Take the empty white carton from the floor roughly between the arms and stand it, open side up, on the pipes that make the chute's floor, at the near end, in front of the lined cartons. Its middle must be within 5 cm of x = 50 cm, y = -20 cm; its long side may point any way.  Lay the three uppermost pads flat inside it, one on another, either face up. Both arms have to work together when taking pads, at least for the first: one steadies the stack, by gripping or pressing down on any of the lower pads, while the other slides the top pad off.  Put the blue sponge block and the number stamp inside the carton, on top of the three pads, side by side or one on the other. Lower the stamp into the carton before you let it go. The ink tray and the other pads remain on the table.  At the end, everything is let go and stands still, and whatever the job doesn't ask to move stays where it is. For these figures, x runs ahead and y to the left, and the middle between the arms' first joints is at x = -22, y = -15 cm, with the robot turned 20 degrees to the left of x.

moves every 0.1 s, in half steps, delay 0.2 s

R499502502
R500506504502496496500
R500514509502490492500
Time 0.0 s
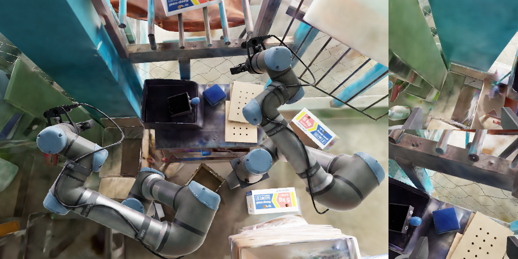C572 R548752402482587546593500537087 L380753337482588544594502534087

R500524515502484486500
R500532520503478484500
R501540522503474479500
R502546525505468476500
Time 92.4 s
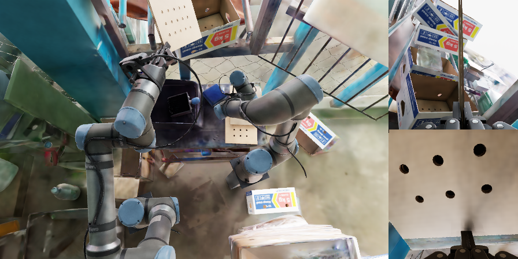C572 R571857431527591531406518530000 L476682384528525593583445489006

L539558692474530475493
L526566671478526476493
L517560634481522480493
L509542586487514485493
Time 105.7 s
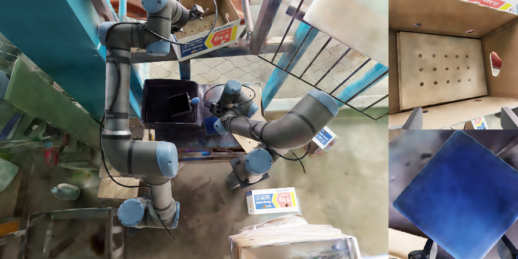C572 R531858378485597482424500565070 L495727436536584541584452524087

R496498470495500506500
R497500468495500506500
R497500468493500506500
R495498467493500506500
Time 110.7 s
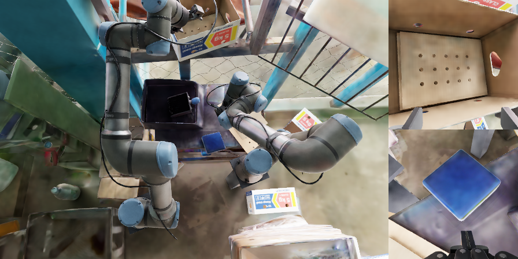C572 R533836364480590462412500548000 L495727436536584541584452524087

hold
R517506506501504494500
R566524520501516483500
R636544530501530465500
R703560524499544451500
R745560499493550439500
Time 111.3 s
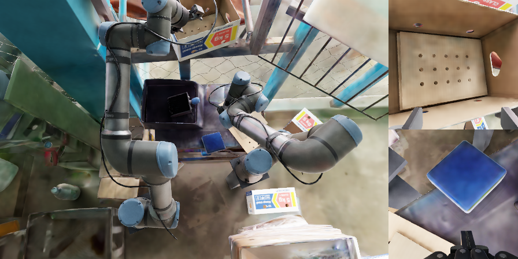C572 R540839367484592464415505553000 L495727436536584541584452524087

R762552467489552438500
R754538437484548440500
R721524417482542448500
R670512418484532459500
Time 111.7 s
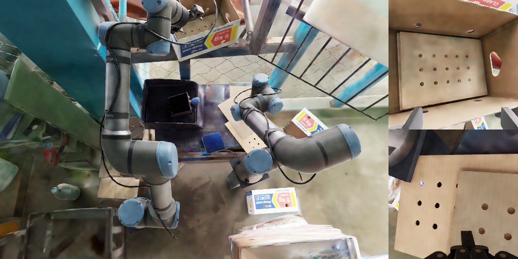C572 R583849366507592462442535574000 L495727436536584541584452524087

R606504439490520473500
R545502470494508489500
R510500492
hold
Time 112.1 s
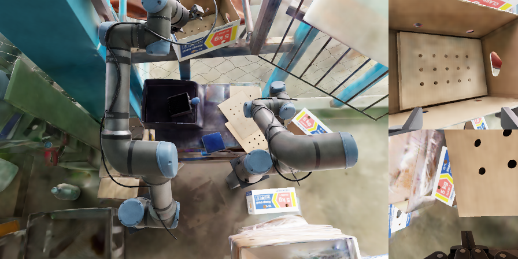C572 R612851353520585452467552579000 L495727436536584541584452524087

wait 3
R500502500
R500504500
R500506500
R499506497
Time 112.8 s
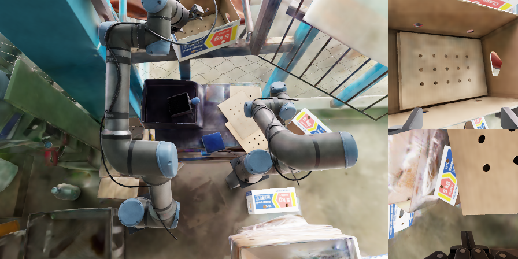C572 R613851353520585451467553578000 L495727436536584541584452524087

R499506497
R499506497
R500508500
R500508500
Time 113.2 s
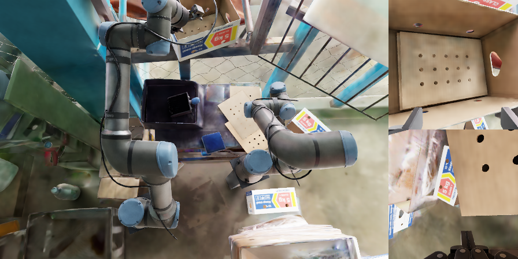C572 R613852352520585451467553578000 L495727436536584541584452524087

R500506500
R501506498
R501506498
R499506497
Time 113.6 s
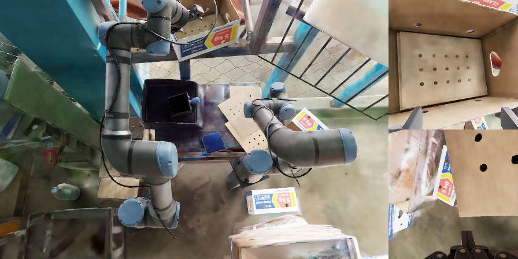C572 R612853353520585451467553578000 L495727436536584541584452524087

R499506497
R501506498
R500506500
R500504500
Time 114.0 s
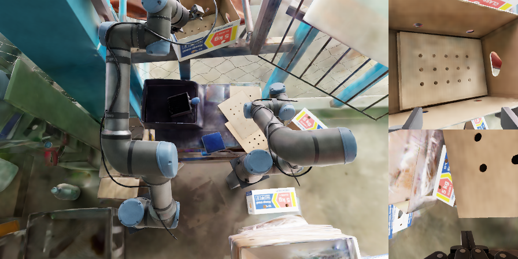C572 R612854352520585451467553578000 L495727436536584541584452524087

R500506500
R501506498
R501506498
R501506498
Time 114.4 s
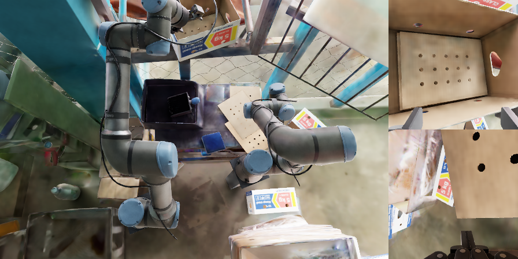C572 R612855353520585451467553578000 L495727436536584541584452524087

R500506500
R501506498
R501506498
R499506497
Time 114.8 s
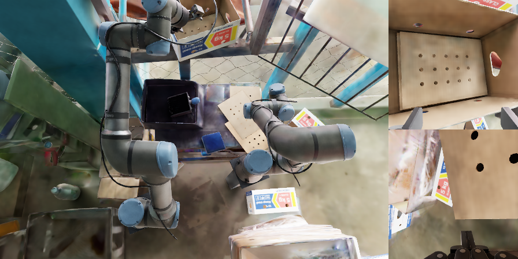C572 R612856353520585451467553578000 L495727436536584541584452524087

R501506498
R500506500
R500508500
R501506498
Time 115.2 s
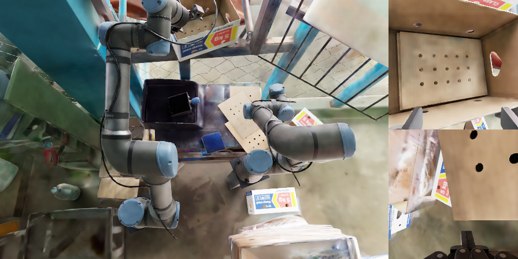C572 R612857352520585451467553578000 L495727436536584541584452524087

R499506497
R501506498
R500508500
R500506500
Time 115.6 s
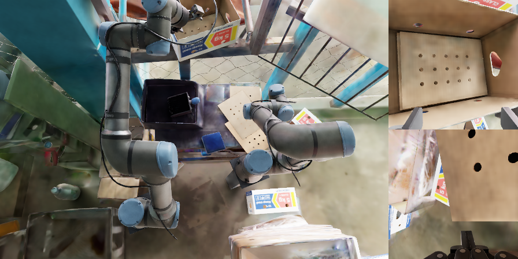C572 R612858352520585451467553578000 L495727436536584541584452524087

R499502497
R495500496
R495500496
R495500496
